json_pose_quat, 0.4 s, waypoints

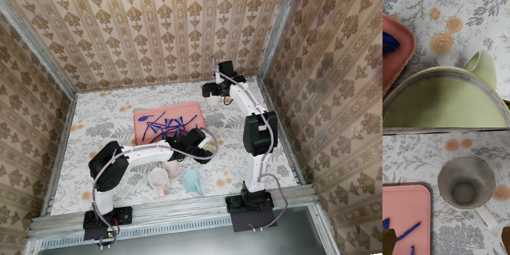R 504 -222 175, 57 18 -80, 11 -98 -14, 92. L 245 -126 72, 35 -49 -80, -77 -63 5, 79. Camera -192 -49 961, 54 -4 -84, -10 -100 -2
{"right": {"position": [0.504, -0.222, 0.175], "rotation": [0.084, -0.948, -0.030, -0.306], "gripper": 0.092}, "left": {"position": [0.245, -0.126, 0.072], "rotation": [0.155, 0.860, -0.399, 0.277], "gripper": 0.079}}

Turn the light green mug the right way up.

{"right": {"position": [0.450, -0.183, 0.182], "rotation": [0.259, -0.919, 0.050, -0.294], "gripper": 0.093}, "left": {"position": [0.274, -0.094, 0.147], "rotation": [0.315, 0.856, -0.281, 0.298], "gripper": 0.037}}
